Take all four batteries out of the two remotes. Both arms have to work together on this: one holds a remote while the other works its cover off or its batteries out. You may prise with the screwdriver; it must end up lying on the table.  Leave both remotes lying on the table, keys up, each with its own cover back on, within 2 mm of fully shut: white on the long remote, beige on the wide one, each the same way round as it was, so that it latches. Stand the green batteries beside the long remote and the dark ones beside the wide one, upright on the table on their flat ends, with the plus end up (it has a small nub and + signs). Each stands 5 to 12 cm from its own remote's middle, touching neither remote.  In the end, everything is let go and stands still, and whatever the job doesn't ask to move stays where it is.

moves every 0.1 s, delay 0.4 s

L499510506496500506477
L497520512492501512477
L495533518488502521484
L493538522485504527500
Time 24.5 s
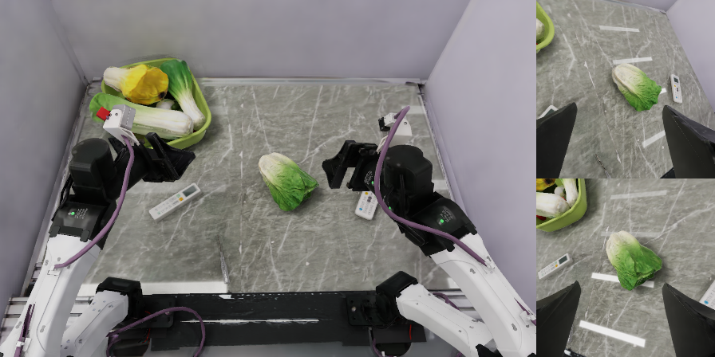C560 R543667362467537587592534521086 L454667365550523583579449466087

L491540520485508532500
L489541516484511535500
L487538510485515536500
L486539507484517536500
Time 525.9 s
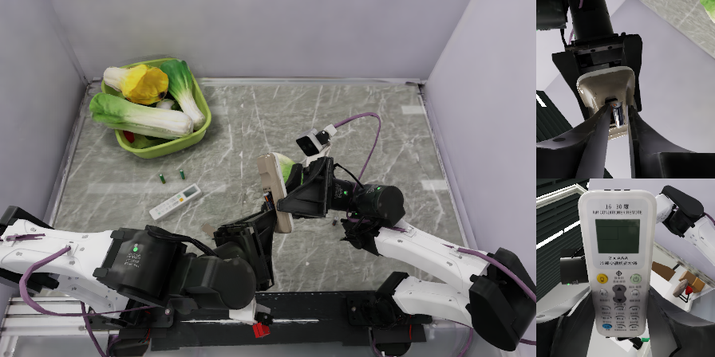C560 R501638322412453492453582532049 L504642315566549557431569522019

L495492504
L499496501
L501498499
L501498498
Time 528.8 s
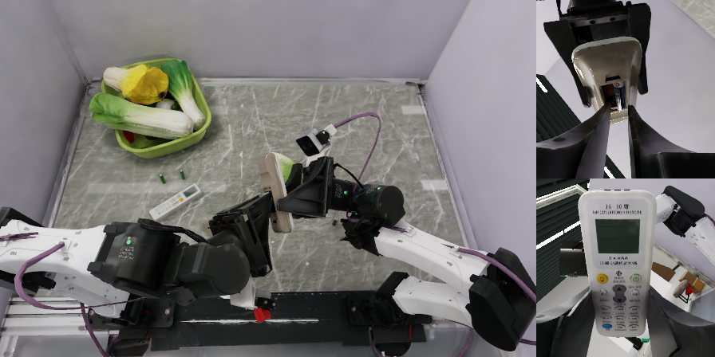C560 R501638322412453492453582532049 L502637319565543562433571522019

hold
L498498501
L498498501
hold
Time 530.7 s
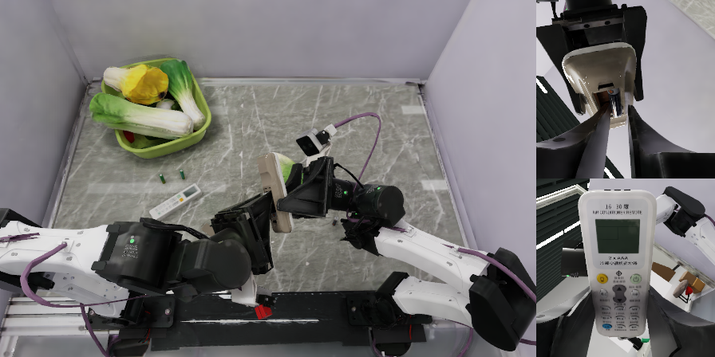C560 R501638322412453492453582532049 L503639321565543562433570522019

L504503499
L504503499
L504503499
L504503499
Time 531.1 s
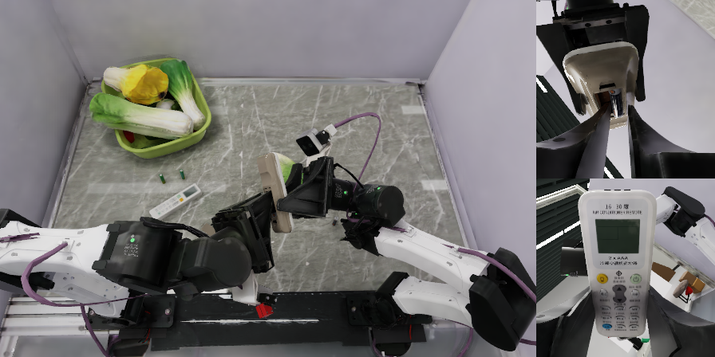C560 R501638322412453492453582532049 L503639321566543562433571522019

L504503499
L503502499
L503502499
L503502499
L503502498
L503502498
L502501498
L502501498
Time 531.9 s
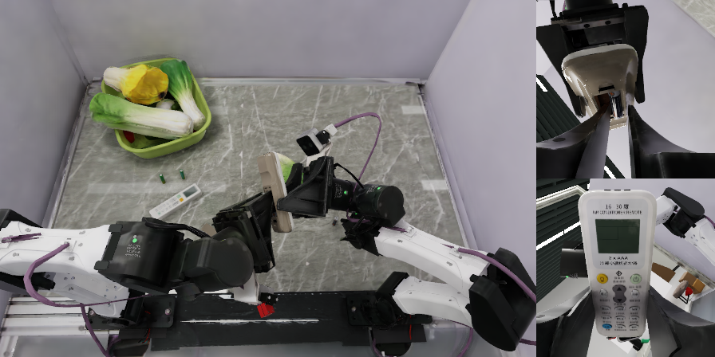C560 R501638322412452492453582532049 L503639322565542563432570522019

L502501498
L502501498
L502501498
L502501499
L502501499
L502501498
L502501499
L502501499
L502500499499501500495
L502500498499501500495
L502500498499501500492
L502499498499501499495
L502498498499501499494
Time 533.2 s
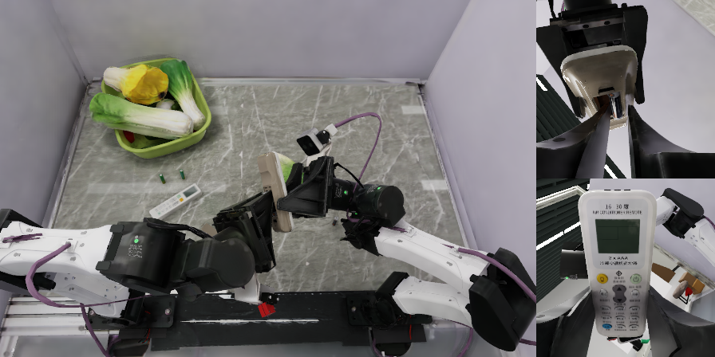C560 R501638322412452493453582532049 L503639322564542564432570522019

L502498498499501499494
L502498498
L502498498
L502498498
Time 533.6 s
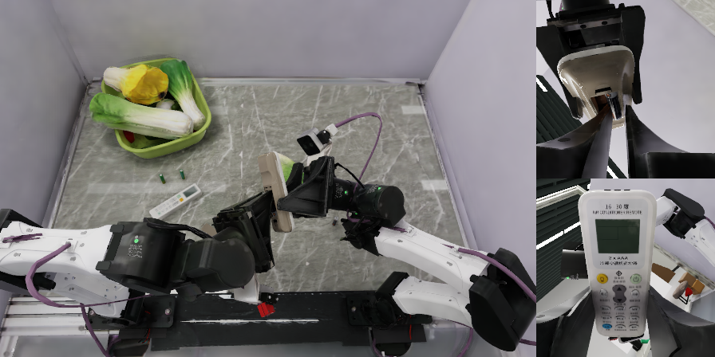C560 R502638322413452492452582532049 L503639322564543564432569522015

L502498498
L502498498
L502498498499501499486
L502498499
L502498499
L502498499
L502498498
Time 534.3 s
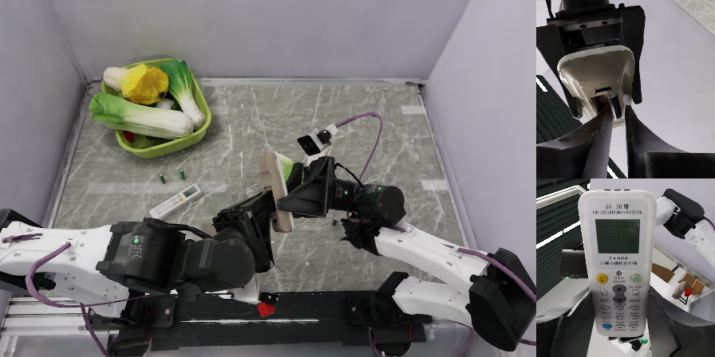C560 R502638322413452492452581533049 L503639322564543564432569522014

L502498498
L502498498
L502498498
L502498498
L502498498
L502498498
L502498498
L502498498
L502498498
L502498498
L502498498
L502498498
L502498498
L502498498
L502498498
L502498498499501499506
L502498497
L501498497
L501498497
L500498498499500499504
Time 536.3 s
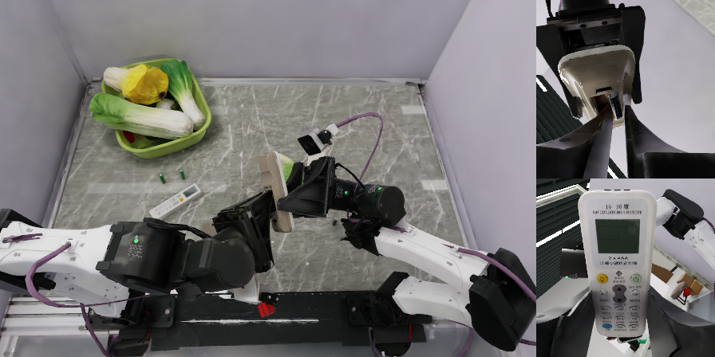C560 R502638322413452492452581534049 L503639322564543564432569522014

L500498498
L500498498499500499490
L500498498
L500498498
L500498498
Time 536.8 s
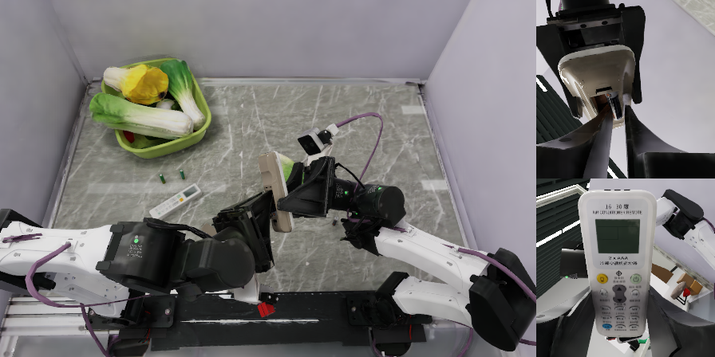C560 R502638322413452492452581534049 L503639322564543564432569522014

L500498498
L500498498
L500498497
L500498498500501500504
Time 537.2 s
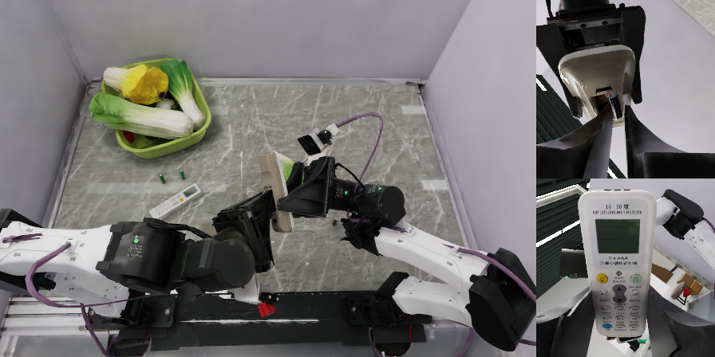C560 R502638322413452492452581534049 L503639322564543564432570522013

L500498498
L500498498500501500490
L500498498
L500498498500501500504
L500498498
L500498498500501500490
L500498498
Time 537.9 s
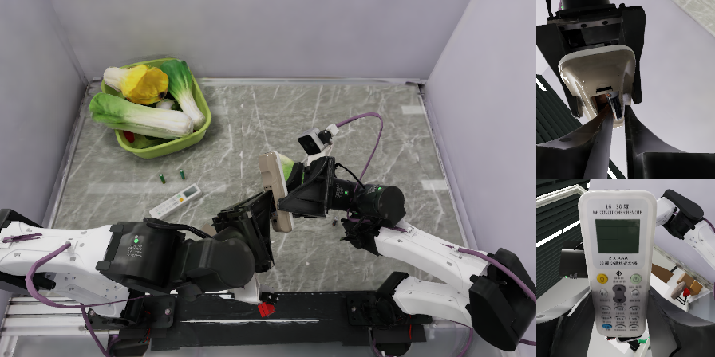C560 R502638322413452492452581534049 L503639322564543564432570522013

L500498498500501500504
L500498498
L500498498
L500498497500501500507
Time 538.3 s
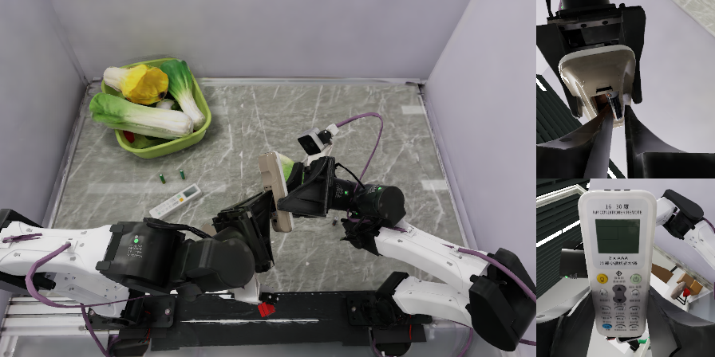C560 R502638322413452492452581534049 L503639322564543564432570522013

L499498497
L499498497
L498498496
L498497496
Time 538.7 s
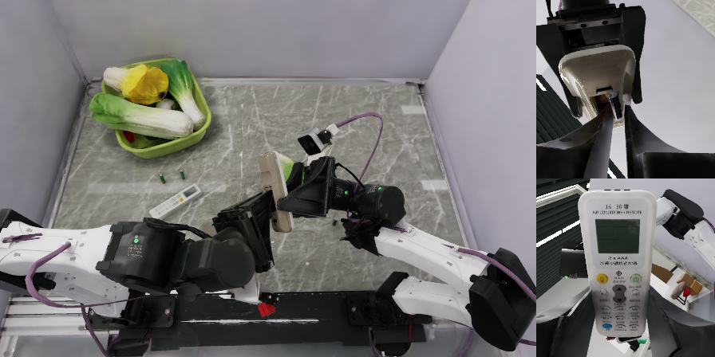C560 R502638322413452492452581534049 L503639322564543564432570522013

L497497496
L498497496500501500505
L498497496
L498497496
L498497496
L497497497
L498497498
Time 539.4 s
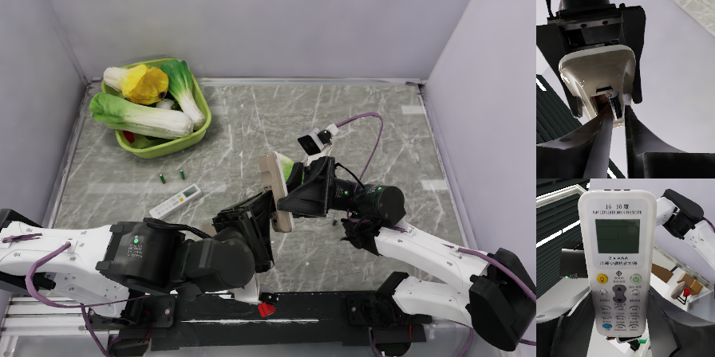C560 R502638322413452492452581534049 L503639322564543564432570522014

R500500502 L498497499
R500500503 L498497500
R500500503 L498497501
R500500503 L498498501
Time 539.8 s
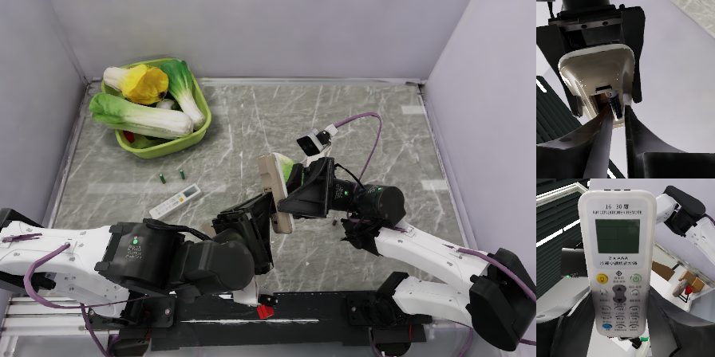C560 R502638322413452491452582533049 L503639321564543563432570522014

R500501503 L498498501
R500500503 L498498501
R500500503 L498498501
R499500503 L498498501
R500500503 L498498501
R500500502 L498498501
R500500502 L499498501
L499498501
L499498501
L499498501
L499498500500499499490
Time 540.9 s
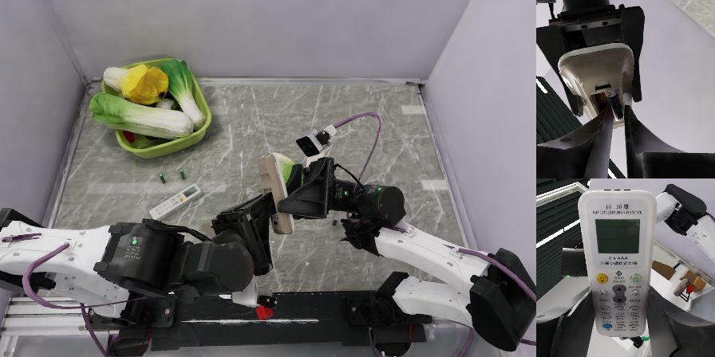C560 R502638321412453491452582532049 L503639321564543563432569522013

L498498500
L499499499500499499495
hold
L500502500500499500492
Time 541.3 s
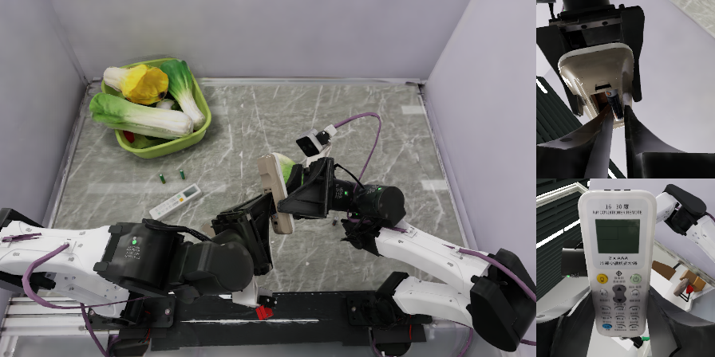C560 R501638322412453491452582532049 L503639321564543563432569522012

L500502500500499500491
L500502501500499500492
L501502501
L501502500
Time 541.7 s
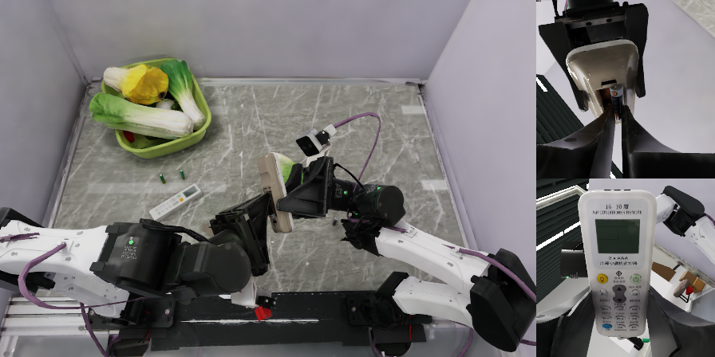C560 R501638322412453492453583531049 L502638320565543563432570522009

L501502500
L501502501
L501502501
L501502500
L501502500
L501502501
L500502501
L500502501
L500502501
L500502500
L500503500
L500503500
L500503500
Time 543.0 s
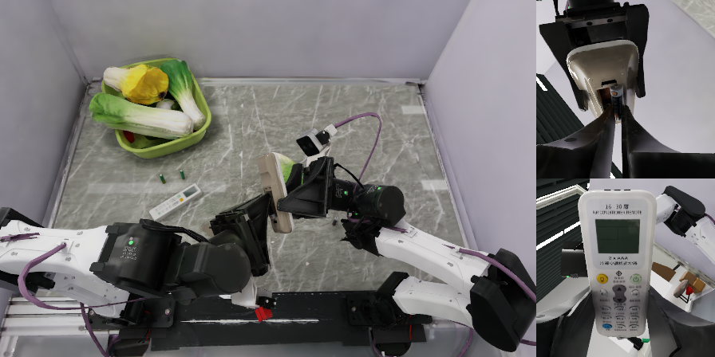C560 R501638322412453492453582532049 L502638320565542563433571522009

L500503500
L499502499500501502504
L498502499
L498501498
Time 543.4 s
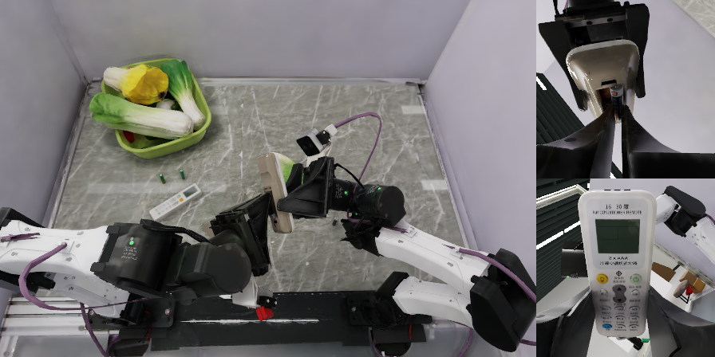C560 R501638322412453492453582532049 L502638320565542563433571522009

L497501498
L496500498
L495500497
L494500496
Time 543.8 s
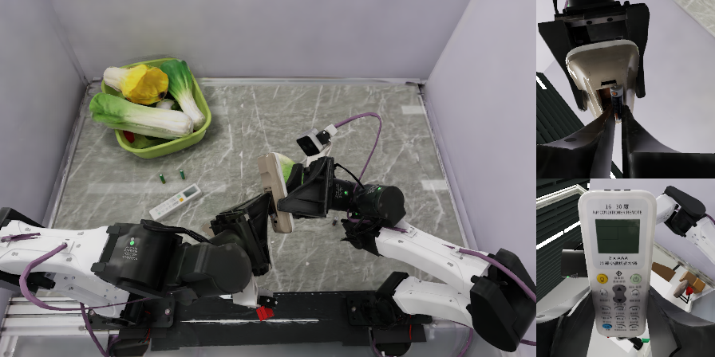C560 R501638322412453492453582532049 L502638320565542564433571522009

L494500496500500501500
L493499496
L492499496501499501500
L493500495502497500500
R499501502 L494501494503495499500
R499501502 L496502497504493499500
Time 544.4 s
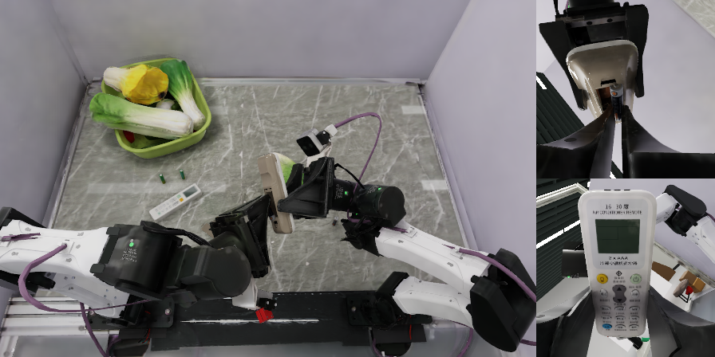C560 R502638321412452491452582532049 L502638319565541564433571522009

R499501502 L496501502505491499500
L495498507506489498500
L497499507506489497500
L497499507505491498500
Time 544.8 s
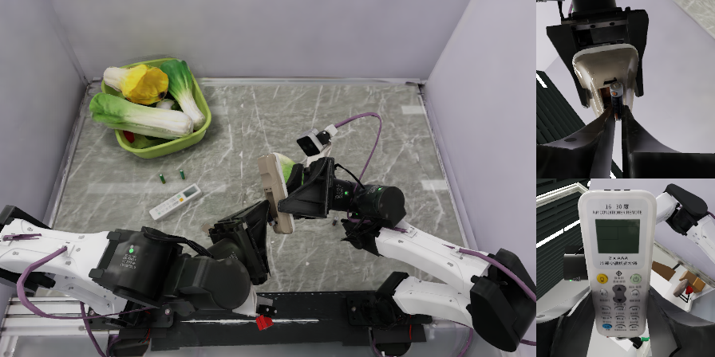C560 R502638322413452491452582532049 L502639316565541564434572522009

L498499506504493498500
L499500505503495499500
L500500505503495499500
R500499498 L501500505502496499500
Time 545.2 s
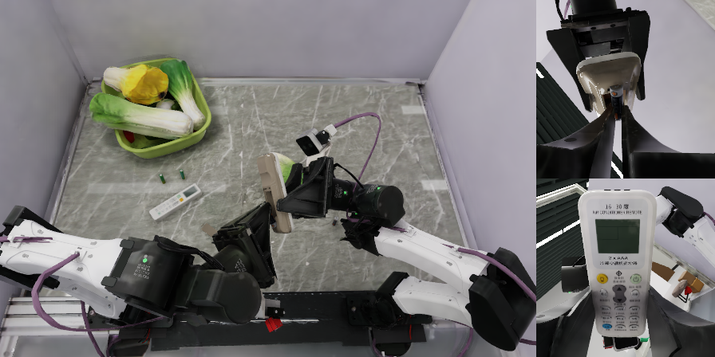C560 R501639322412453492453582532049 L503639317561537570434572520009

R500499498 L502501504502496499500
R500499498 L502501504501497499500
R500500497 L502501504501497500500
R500500497 L503502503
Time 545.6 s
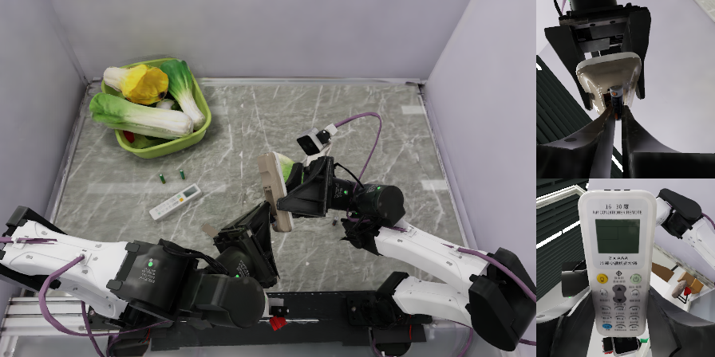C560 R501639323412453493453582533049 L503639317559534573434573519009

R500500497 L502502503
R500500497 L503502503
R500500497 L503502502
R500500497 L503502502
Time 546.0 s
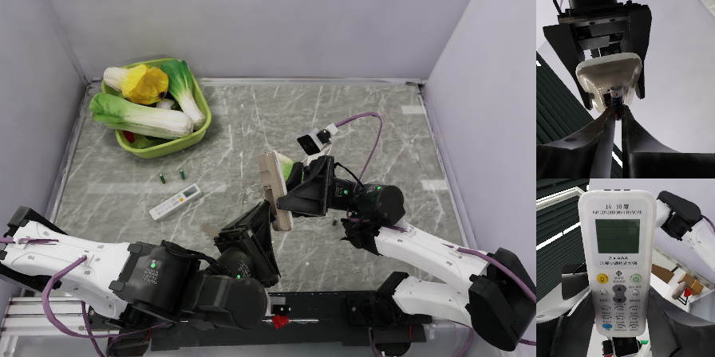C560 R501638323412452493453582532049 L502639317558533575434573519009

R500500497 L502502502
R500500496 L503502502
R500500496 L502502502
R501500497 L503502502
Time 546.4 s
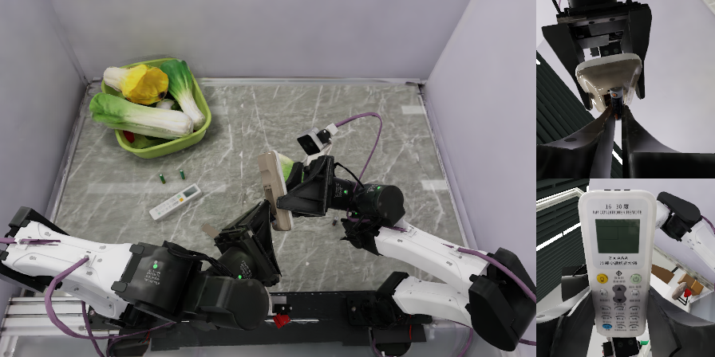C560 R501638323412452494453582532049 L502639318557532576434573519009

R501500497 L502501502
R500500497 L502501502
R500500497 L502501502
R501500497 L502501502
R500500497 L503501503
R500500497 L504502503
R500500497 L505502504
R501500497 L506503504
R500500497 L507503504
R500500497 L508503504
R500500497 L507503504
R500500497 L506503503
R500500497 L506502503
R500500497 L505502502
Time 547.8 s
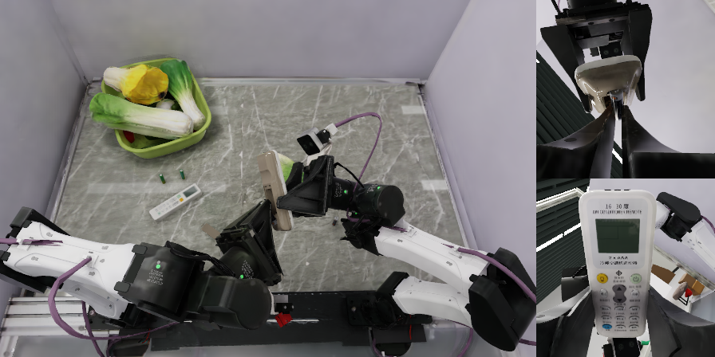C560 R501638323412452494453582532049 L503639318556532576434573518009

R500500497 L505502502
R500500497 L505502502
R500500497 L505502502
R500500497 L505502502
